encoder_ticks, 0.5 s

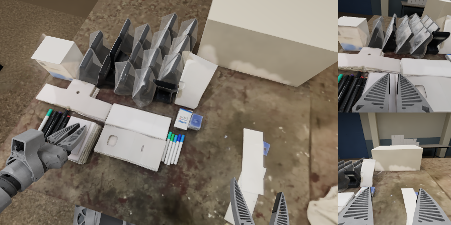R joints -145 -6 38 -160 47 -20 -15, 329 -458 224, 87 -32 -37, -36 -93 -5, 119. L joints 64 31 16 -128 -68 65 37, 564 72 110, 70 -31 -64, -35 -93 7, 20. Camera 386 -205 710, 34 -7 -94, -8 -100 5
400,1978,2485,225,2579,1822,1874,119,2780,2400,2226,590,1278,2786,2471,20

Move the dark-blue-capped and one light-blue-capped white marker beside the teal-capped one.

400,1978,2485,225,2579,1822,1874,119,2745,2302,2340,591,1263,2782,2622,25
